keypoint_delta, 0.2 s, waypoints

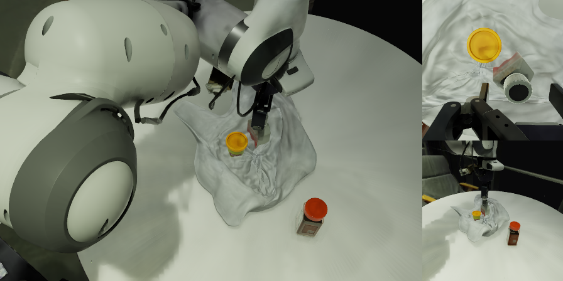R 108 754 526, -1 100 0, 24 0 97, 69. Camera 873, 0 85 52, 100 0 0

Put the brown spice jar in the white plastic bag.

R515471462504500502500500494
